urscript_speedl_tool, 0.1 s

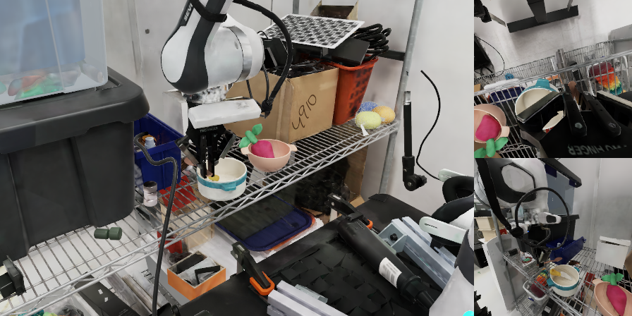R -66 443 765, -1 100 -3, -90 -2 -43, 14. Camera 555, 0 47 88, 100 0 0

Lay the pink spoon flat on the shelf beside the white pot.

speedl(in_tool([-0.011, 0.048, 0.111, 0.03, -0.10, -0.12]), a=5)
rq_move(255)
